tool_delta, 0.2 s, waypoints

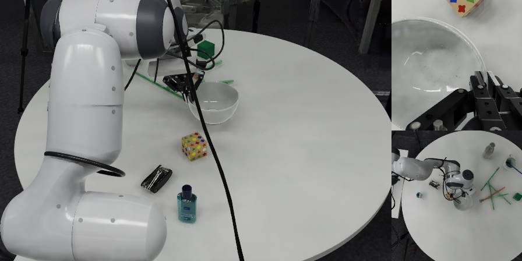R -17 791 1098, 23 97 -6, -95 24 20, 8. Camera 910, 0 64 77, 100 0 0

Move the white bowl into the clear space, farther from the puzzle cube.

R534458503498499499492
